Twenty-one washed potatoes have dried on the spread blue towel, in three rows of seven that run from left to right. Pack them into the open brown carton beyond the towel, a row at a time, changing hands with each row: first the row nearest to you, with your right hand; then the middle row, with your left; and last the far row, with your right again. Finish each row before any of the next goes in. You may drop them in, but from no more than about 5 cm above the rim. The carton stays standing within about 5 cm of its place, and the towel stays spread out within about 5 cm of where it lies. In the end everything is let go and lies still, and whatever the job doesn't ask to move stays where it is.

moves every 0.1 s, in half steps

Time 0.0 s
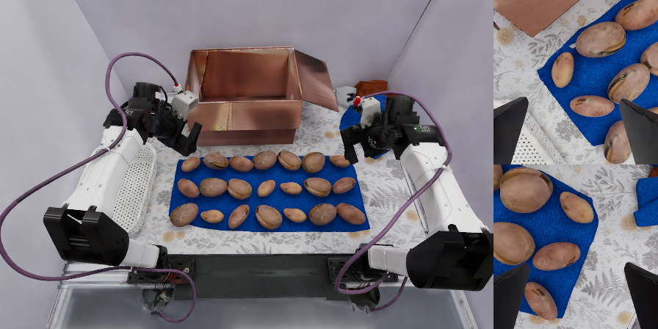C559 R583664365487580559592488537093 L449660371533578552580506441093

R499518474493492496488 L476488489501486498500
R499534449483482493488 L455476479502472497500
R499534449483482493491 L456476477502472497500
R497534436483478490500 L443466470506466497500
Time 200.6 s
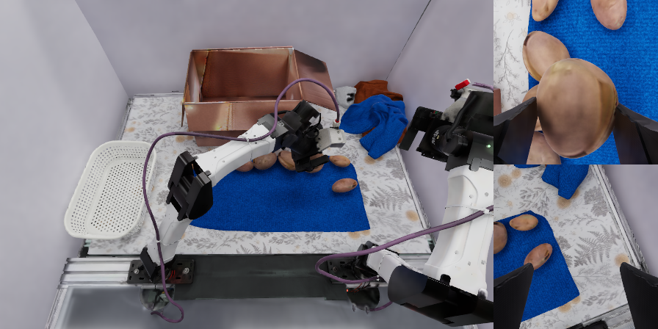C559 R610636347528568568593500462084 L549676363566574513506511401069

L461338560520480465490
L470348548522486466490
L481360533521490471490
L473338547524486466490
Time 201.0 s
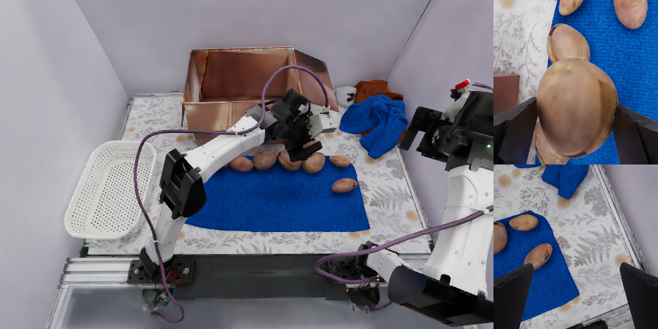C559 R610636347528568568593500462084 L544670369568571518514512402069

L482354536523490467490
L461330563526480462490
L466338555525484464490
L479348541527490465490
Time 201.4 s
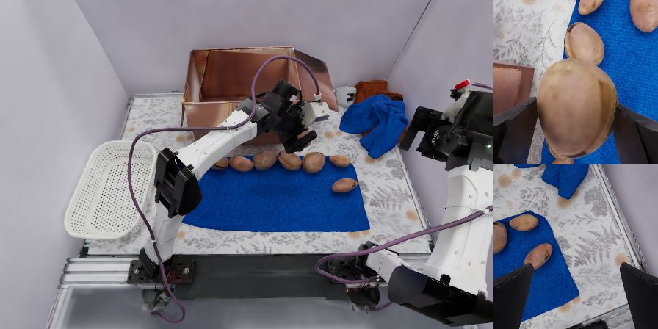C559 R610636347528568568593500462084 L539665374569569523522511403069

L471330550529486461490
L481344537530490464490
L487352531528492468490
L467332553532486461490
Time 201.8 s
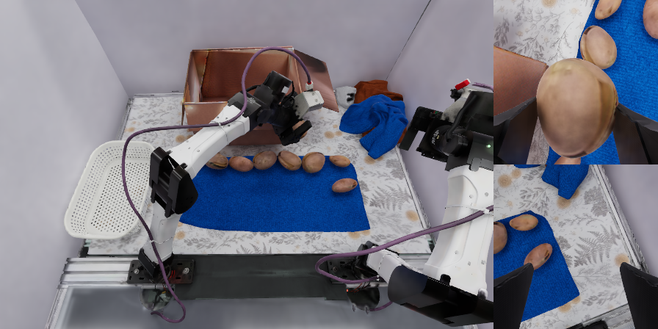C559 R610636347528568568593500462084 L536660379570566529528512405069

L475340543531488462490
L479348536531492467490
L490356522530496469490
L475336539533490463490
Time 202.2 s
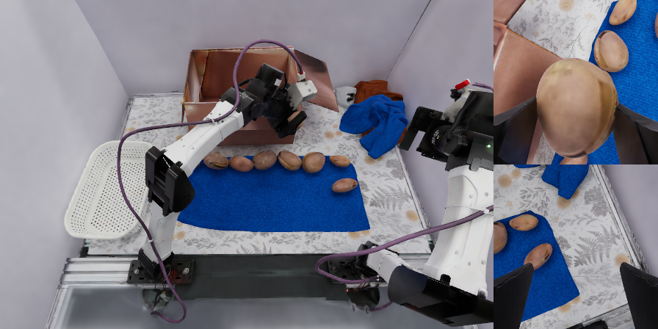C559 R610636347528568568593500462084 L532656384570562534535512407069

L478344534532492465490
L479344532532492468490
L488350521531496470490
L470332540534490464490
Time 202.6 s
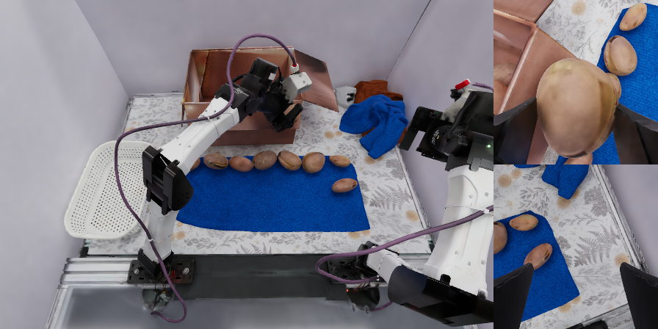C559 R610636347528568568593500462084 L530652389571559538540512409069

L473342535533490466490
L475350532532492468490
L457336551535484463490
L469340538534490464490
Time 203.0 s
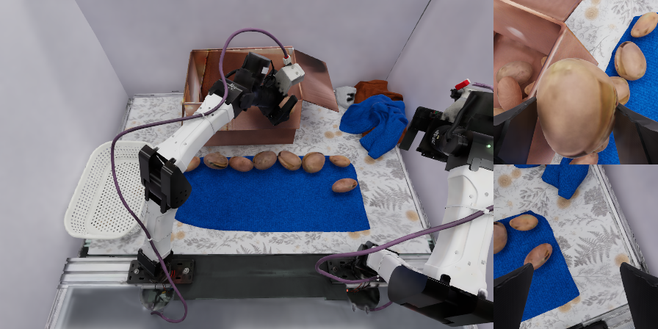C559 R610636347528568568593500462084 L526650393570557543545511411069

L476342530535492467490
L486348517535496472490
L478348527536492470490
L480356523535494472490
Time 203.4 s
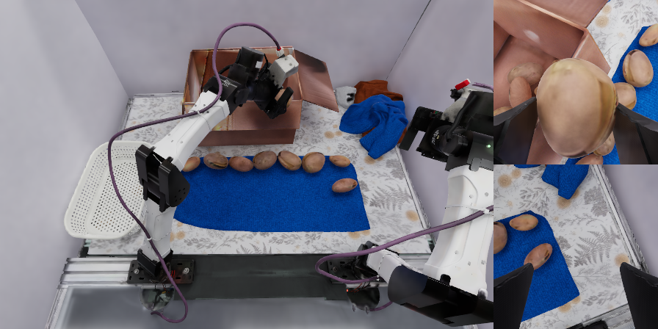C559 R610636347528568568593500462084 L523646398570553548550510414069

L462352545535486467490
L466356538534488469490
L475360527535492472490
L469356538535490472490
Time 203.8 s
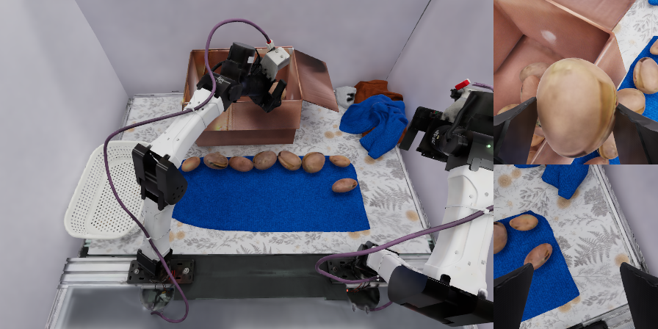C559 R610636347528568568593500462084 L519644402569550552556509417069

L480360528534492473490
L479362525536494474490
L467386546531486474490
L457406563527480474490
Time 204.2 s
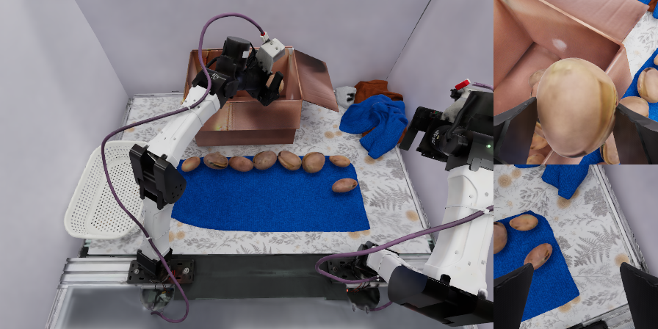C559 R610636347528568568593500462084 L516639406569545557560508420069

L446412578523476472490
L448438583518472476490
L458460577515474478490
L470470564514478483490
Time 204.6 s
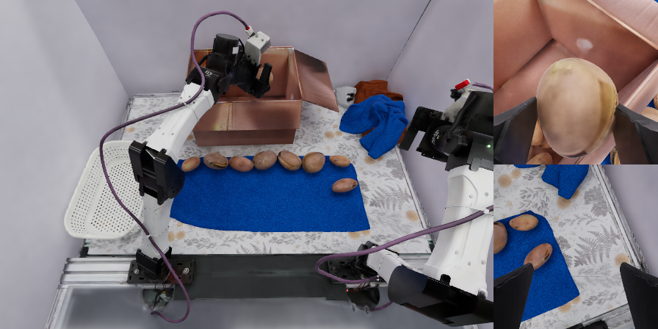C559 R610636347528568568593500462084 L509642415564543564570503428069

L481462549516484484490
L483456541518486485490
L484456537518488485490
L485460535519490488490
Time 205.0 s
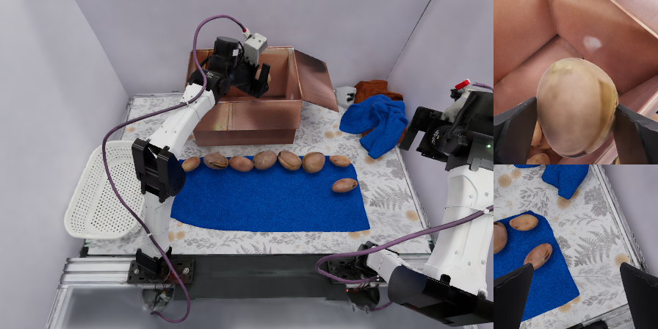C559 R610636347528568568593500462084 L508645418561544566574499432069

L486462533518490489490
L486460533518492489490
L487458531519492490490
L487458531519492490490
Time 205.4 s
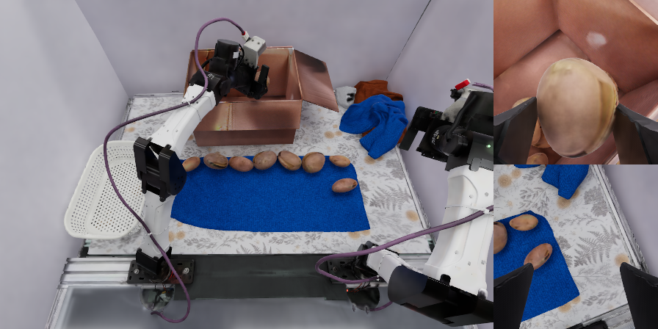C559 R610636347528568568593500462084 L507649420559546566575497434069

L487458531519492490490
L488452530519492490490
L489448528520494489523
L490444526522496490523
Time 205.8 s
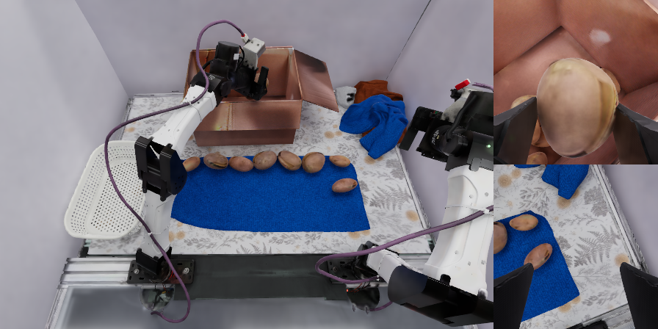C559 R610636347528568568593500462084 L507650421558546567576497436079

L491440525522496490522
L489448519518496492500
L488454516517496494500
L488458514515498495500
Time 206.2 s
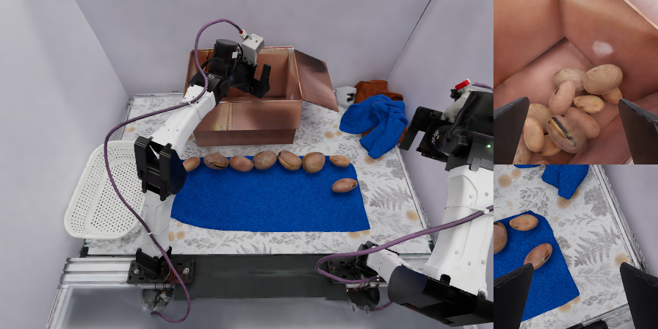C559 R610636347528568568593500462084 L506647423559541570577498436091

L491466508512498495500
L493472500508498498500
L499478495
L501478491
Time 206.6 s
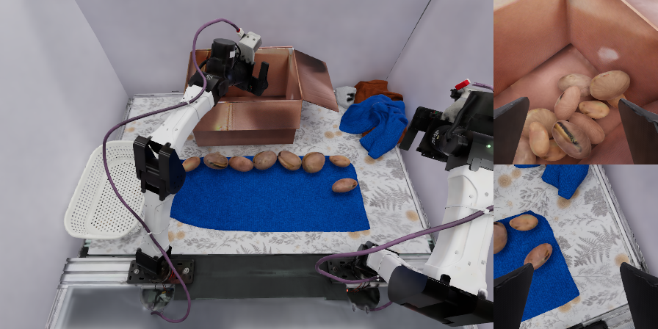C559 R610636347528568568593500462084 L505646425558539572578499437091

L501478491
L502484492
L503494495
L504506498
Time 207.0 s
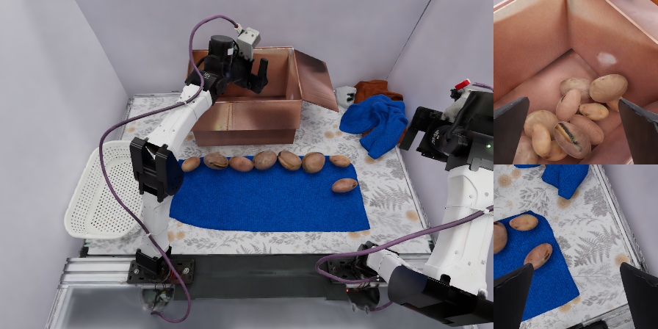C559 R610636347528568568593500462084 L504642424558536573578500437091

L505512499
L504512500
L503512499
L502510501
L502510501
L502510501
L499510502
L499510502
L499510502
L502510501
L502510501
L502510501
L502508501
L500508500
L502508501
L500508500
L502508501
L501506503
L501506503
L499506502
hold
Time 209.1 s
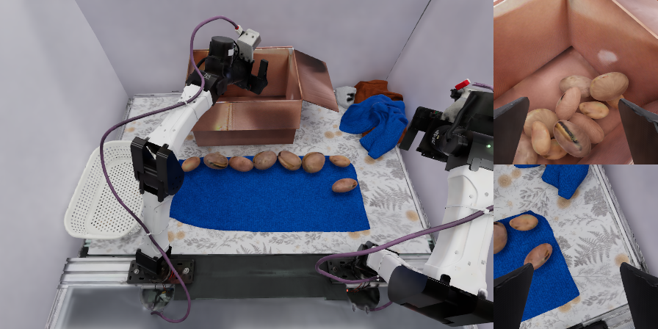C559 R610636347528568568593500462084 L504643424558538572578499438091

hold
hold
L519486479500504500482
L537476456499508502482
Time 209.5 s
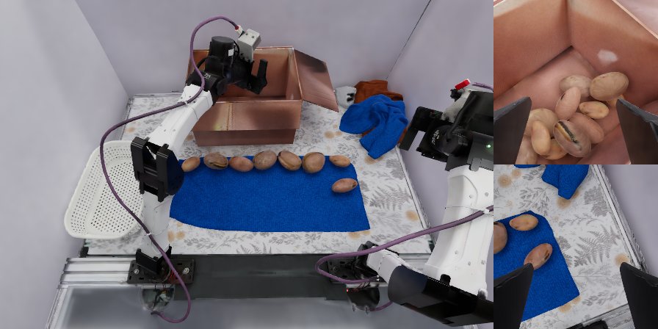C559 R610636347528568568593500462084 L505644424558538572578499437080

L542472448499510502487
L551462430501512503500
L550450425503512502500
L544438419505510503500
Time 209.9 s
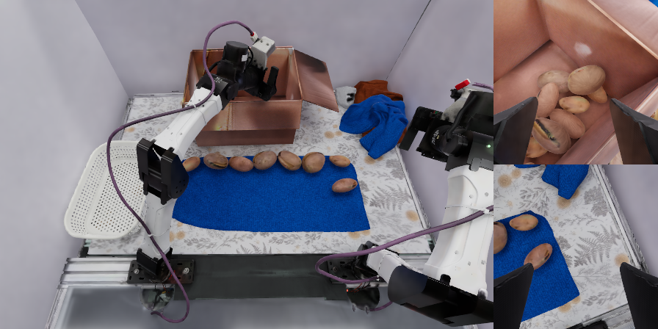C559 R610636347528568568593500462084 L515645416562542566573499432073

L544436415505510503500
L544442412505510503500
L541450417505510503500
L540466419502510504500
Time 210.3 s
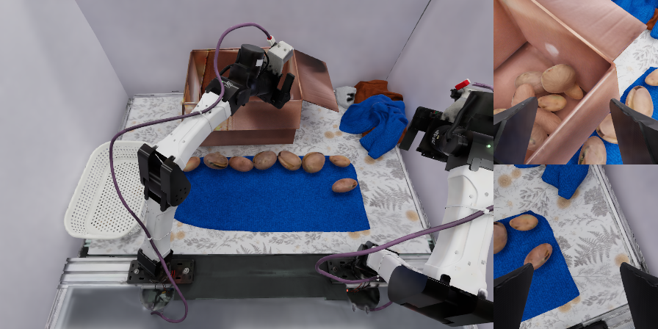C559 R610636347528568568593500462084 L524642405565543562569500427073

L541476420501510505500
L538482425501510505500
L542490427500510507500
L542494427500510507500
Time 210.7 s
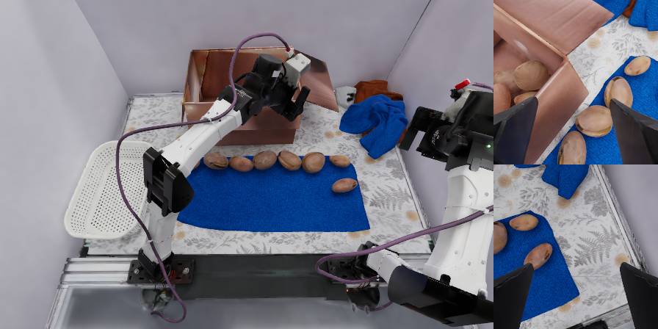C559 R610636347528568568593500462084 L534645393568548556563502422073

L538496434501510505500
L540508438500510504500
L541516441499510506500
L540514447500510504500
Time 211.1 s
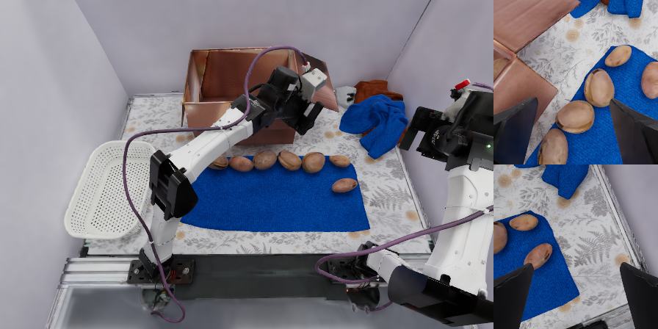C559 R610636347528568568593500462084 L543649384570551550557502418073

L545522450500510504500
L547540451497510505500
L547550458496510507500
L552562461496510507500
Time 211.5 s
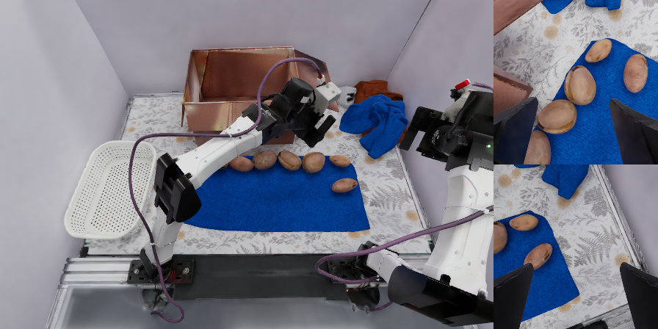C559 R610636347528568568593500462084 L550653375571554544551503414073

L556568463496510507500
L554564466497510505500
L553562464497510505500
L555560465498510503500
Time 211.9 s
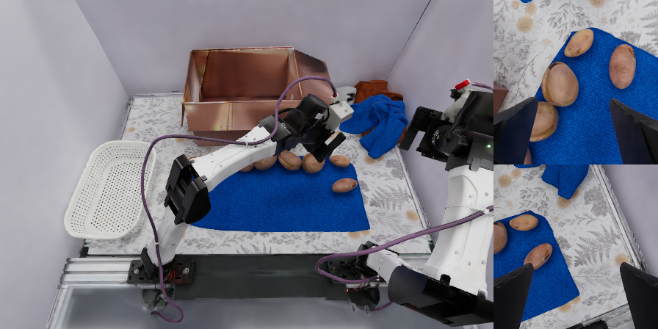C559 R610636347528568568593500462084 L558664368571560538546502411073

L552558465499510502500
L555560465499510502500
L555562465497510501500
L553560468497510501500
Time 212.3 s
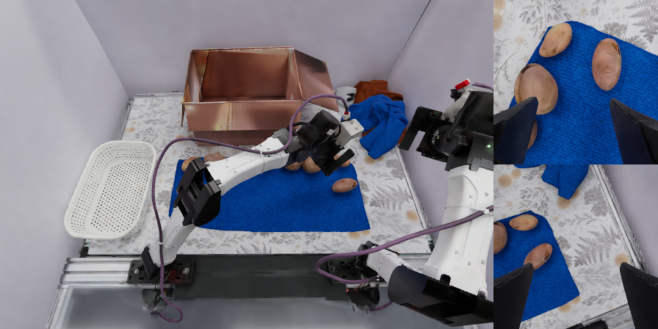C559 R610636347528568568593500462084 L565675361571563532540501408073

L553558468498510499500
L549548471499508497500
L547532474501508494500
L541518480501506494500
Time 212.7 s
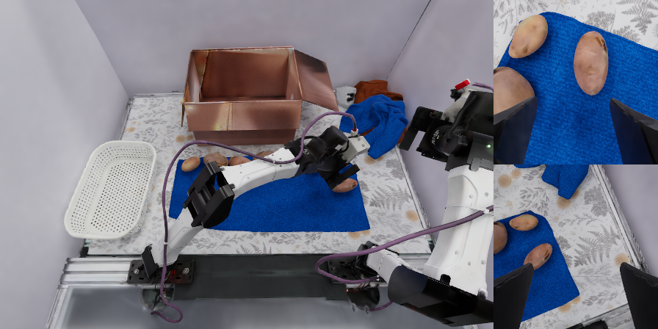C559 R610636347528568568593500462084 L570685356570566528536501407073

L536512486501506494500
L531508490501504494500
L529504494502504492500
L527498493501504491500
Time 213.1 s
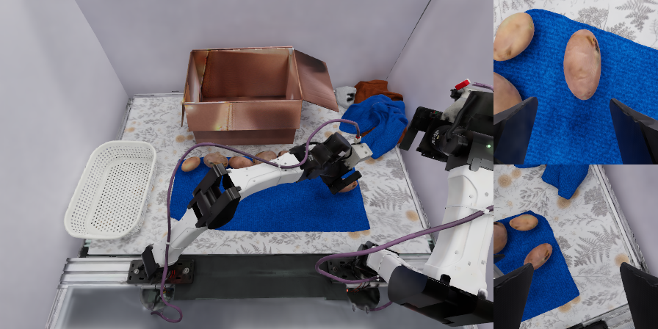C559 R610636347528568568593500462084 L573690354569567525534501406073

L529494494502504489500
L527496493501504491500
L527496493501504491500
L527496490501504491500
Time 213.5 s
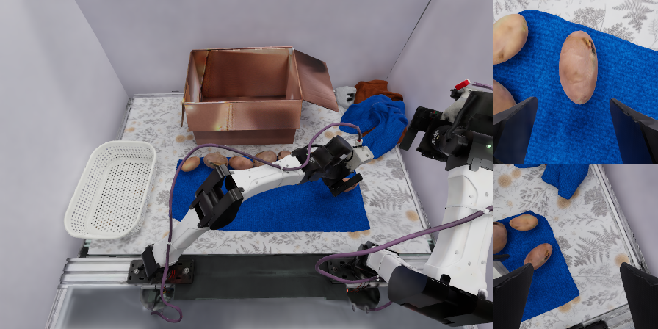C559 R610636347528568568593500462084 L574692353570567525533501406073

L526492492501504491500
L522486494501504491500
L520484498501502491500
L519482499501502491500
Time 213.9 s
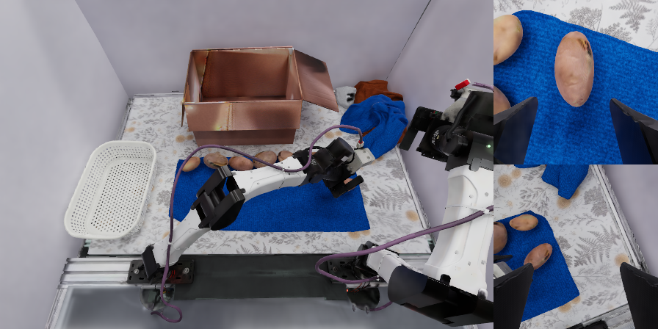C559 R610636347528568568593500462084 L575693352570567524532501405073

L516482500501502491500
L516484500501502491500
L514486499500502493500
L511488497501502494500
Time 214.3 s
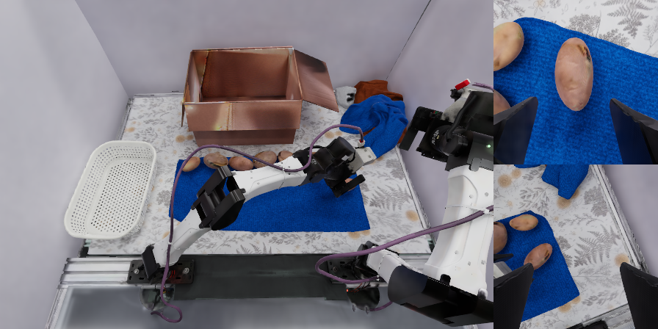C559 R610636347528568568593500462084 L577692352572565524532501405073

L508492498
L502498497
hold
L497504498
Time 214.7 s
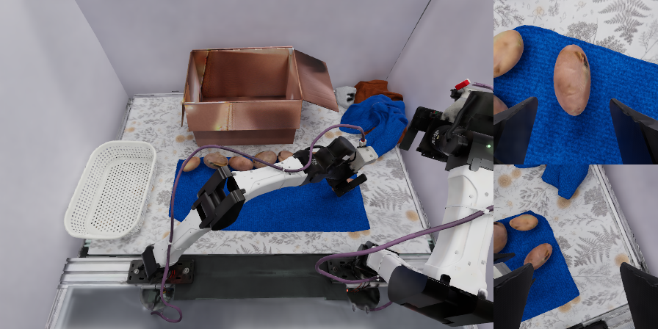C559 R610636347528568568593500462084 L578691352573564524531500405073

L496504500
L496504500
L496504500
L496504500
L496504500
L497504498
L497502498
hold
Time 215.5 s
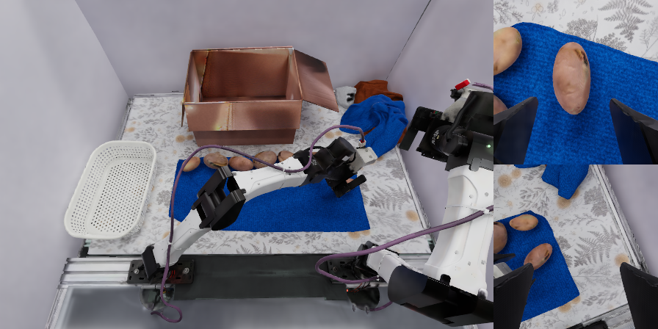C559 R610636347528568568593500462084 L578692352573564524531500405073

hold
L500494500
L499494502
L500494500
L499496502
L500496500
L509518505
L520542509
L530562512
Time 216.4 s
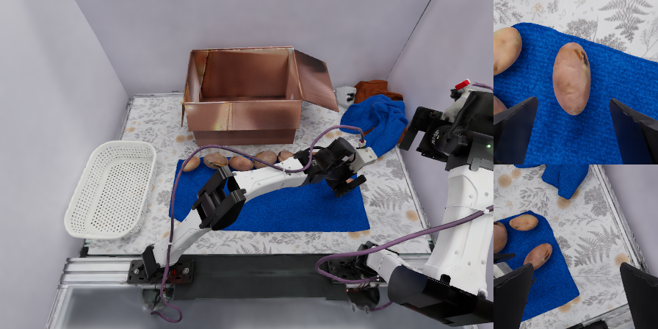C559 R610636347528568568593500462084 L578693352573564524531500405073

L536580514
L536582514
L532568512
L532540512
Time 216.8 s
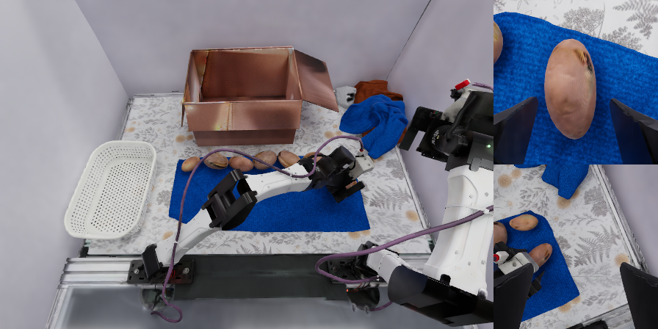C559 R610636347528568568593500462084 L581706353571567523531500405073

L531524513503500495500
L525512512503498495500
L520508509
L510510506
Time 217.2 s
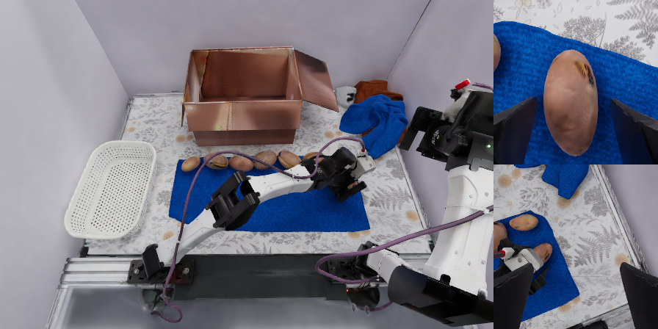C559 R610636347528568568593500462084 L584707354572565523531500405073

L509510505
L509512505
L507512504
L507512504
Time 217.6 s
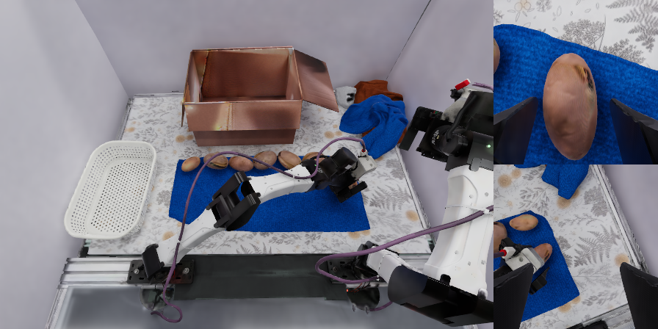C559 R610636347528568568593500462084 L584707354572565523531499405073

L502508504
L501502505501500498460
L501494505501500498460
L502494504501500498460
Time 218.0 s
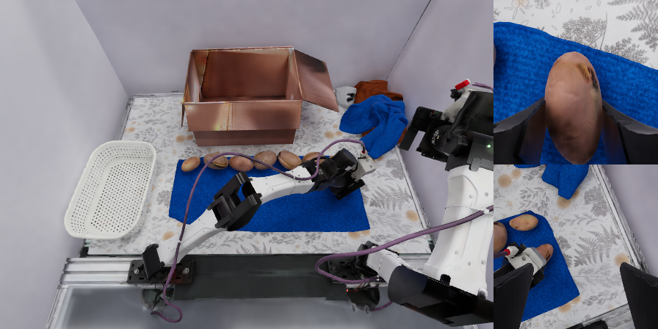C559 R610636347528568568593500462084 L585709354572565524531500405048

L502494501501500498460
L502494501501500498460
L501494503501500498460
L498470503502498497490
L497444505504496493490
L489404512506492490490
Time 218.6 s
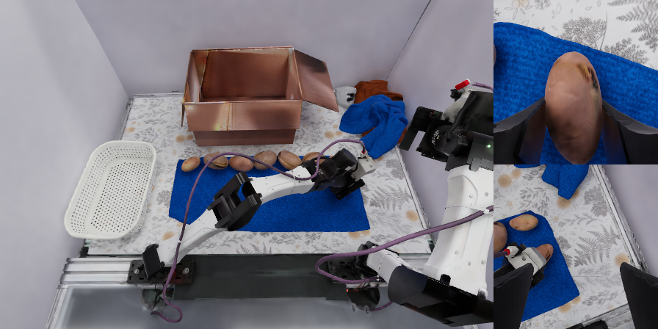C559 R610636347528568568593500462084 L585709354572565524531500405048

L479362520509490484490
L465320533513486482490
L471328530511488481490
L477358528510490483490
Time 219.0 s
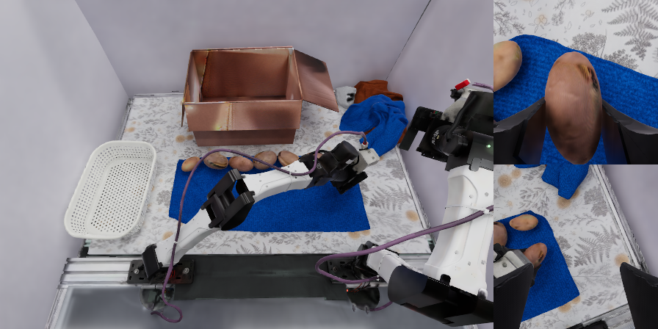C559 R610636347528568568593500462084 L583697355574562528534501406048

L462368538509488484490
L443376551509486489490
L426356564510482487490
L436362555510486487490
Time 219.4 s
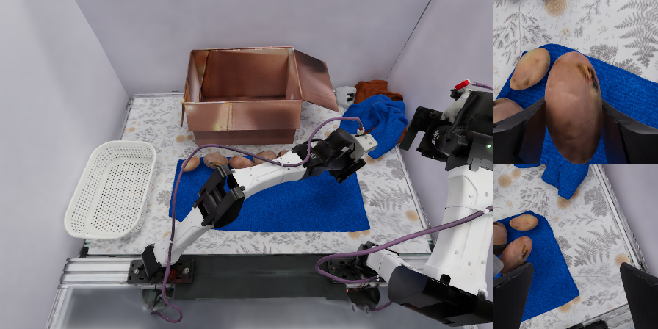C559 R610636347528568568593500462084 L579683362575557534540502408048

L428344560513484482490
L422344559513484482490
L411348562512484484490
L426378548510488487490
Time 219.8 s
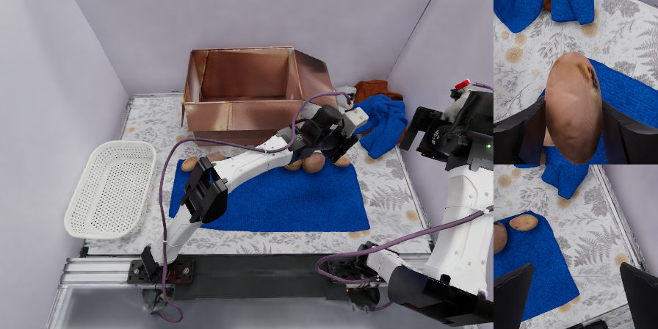C559 R610636347528568568593500462084 L572668371576550542546503411048

L419376553512486486490
L414376554512486486490
L402368562513486485490
L420386547512488486490
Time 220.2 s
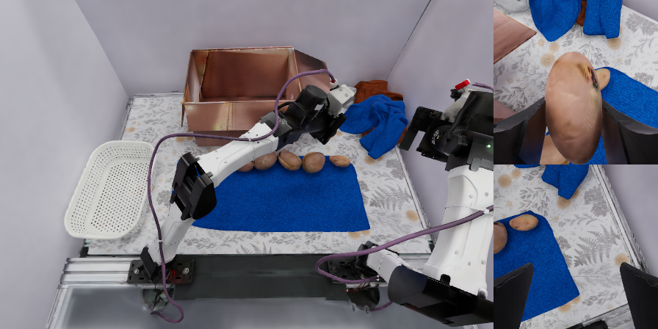C559 R610636347528568568593500462084 L560655382574544551555504417048

L412380553513488485490
L410374552514488483490
L410380552514490483490
L408378556515490481490
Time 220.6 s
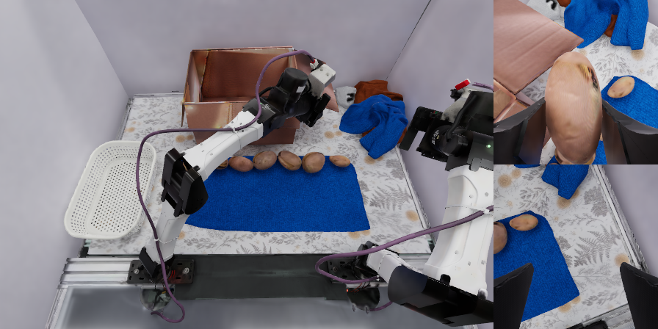C559 R610636347528568568593500462084 L549647393571539558562504422048

L413376551517490482490
L437386529517494482490
L444392525517496482490
L439398530516496484490
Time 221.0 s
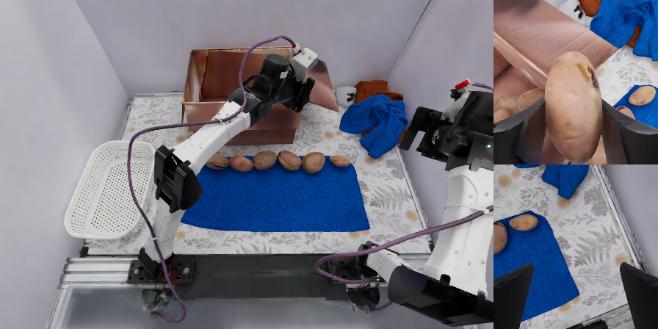C559 R610636347528568568593500462084 L540641401569535563567503426048

L431398544517494482490
L437400538517494482490
L437416542516492484490
L443434543513494485490
